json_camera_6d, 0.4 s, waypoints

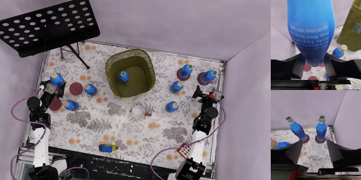R 395 -9 1363, 18 -93 33, 98 21 4, 86. L -400 -46 1289, 41 -85 32, 89 45 6, 52. Camera 1547, 0 -14 -99
{"right": {"position": [0.395, -0.009, 1.363], "rotation": [0.105, -0.312, -0.944, 0.977, 0.208, 0.040], "gripper": 0.086}, "left": {"position": [-0.400, -0.046, 1.289], "rotation": [0.197, -0.264, -0.944, 0.889, 0.453, 0.059], "gripper": 0.052}}

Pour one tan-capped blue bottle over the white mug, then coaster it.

{"right": {"position": [0.421, -0.036, 1.370], "rotation": [0.068, -0.296, -0.953, 0.926, 0.374, -0.050], "gripper": 0.087}, "left": {"position": [-0.506, -0.069, 1.367], "rotation": [0.128, -0.108, -0.986, 0.990, -0.041, 0.133], "gripper": 0.012}}
